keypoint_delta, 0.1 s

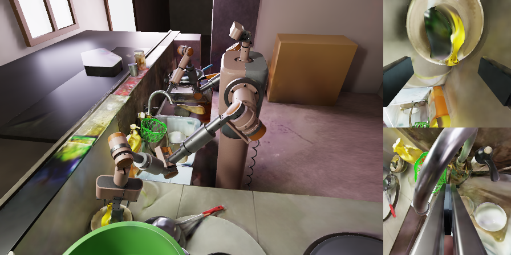R -146 621 1260, -47 72 -51, -27 44 86, 0. L -282 724 558, -31 93 21, -95 -28 -14, 78. Camera 1059, 0 56 83, 100 0 0

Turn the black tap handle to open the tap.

R468524509521497485518498483 L500500500495499500504501501
